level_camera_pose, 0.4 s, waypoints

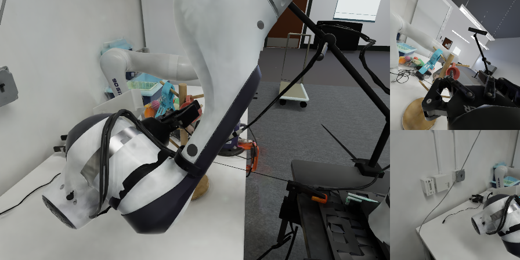R -26 240 550, 49 -9 87, 75 -47 -47, 76. Camera 561, 0 48 88, 100 0 0
R493560388549491587575453453076

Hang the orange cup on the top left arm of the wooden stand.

R494561386550492586573451453076
